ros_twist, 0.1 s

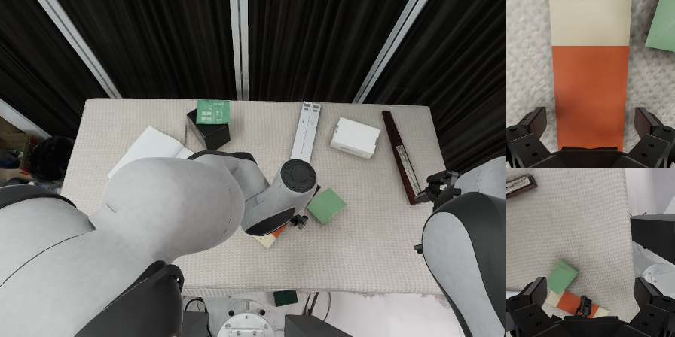R 322 -314 323, 0 0 -100, -98 18 0, 85. L 402 -91 13, 0 0 -100, -62 -79 0, 85. Camera 215 -2 854, 36 0 -93, 3 -100 2

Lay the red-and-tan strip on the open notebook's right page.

right_twist: {linear: {x: 0.000, y: 0.000, z: 0.000}, angular: {x: 0.00, y: 0.00, z: 0.00}}
right_gripper: {position: 0.085}
left_twist: {linear: {x: 0.003, y: -0.004, z: -0.001}, angular: {x: 0.00, y: 0.00, z: 0.00}}
left_gripper: {position: 0.085}
